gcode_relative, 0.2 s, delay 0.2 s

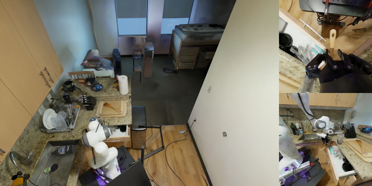R 377 -85 38, -2 0 -100, -7 100 0, 46. Camera -611 77 1547, 58 -47 -67, -63 -78 0

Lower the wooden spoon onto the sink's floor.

G91 G1 X-0.5 Y0.5 Z-0.4 A0.0 B0.0 C0.0 S46.0
